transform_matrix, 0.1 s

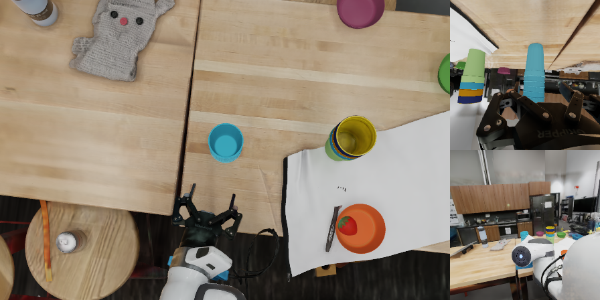R 388 303 147, 85 -24 -47, 25 97 -4, 88. Camera 326 280 1611, 10 0 -99, 0 -100 0
matrix: -0.462 0.252 0.851 0.388 0.083 0.967 -0.241 0.303 -0.883 -0.041 -0.467 0.147; gripper: 0.088

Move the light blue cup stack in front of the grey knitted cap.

matrix: -0.352 0.304 0.885 0.401 0.086 0.952 -0.293 0.308 -0.932 -0.026 -0.361 0.139
